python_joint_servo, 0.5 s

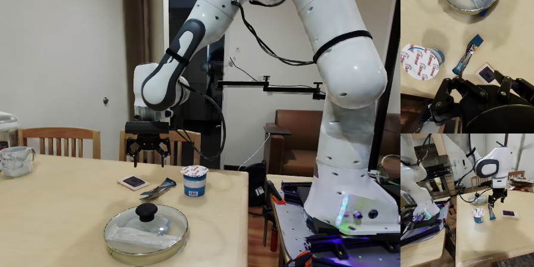R joints -21 25 6 -124 -7 150 68, 554 -146 90, 2 -2 -100, 97 25 2, 89. Camera 257 614 399, 15 -96 -23, -99 -16 2
arm.servo_j([-0.368, 0.442, 0.109, -2.159, -0.125, 2.621, 1.178])
arm.gripper.move(0.089)

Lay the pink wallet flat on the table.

arm.servo_j([-0.467, 0.578, 0.194, -1.964, -0.185, 2.528, 0.711])
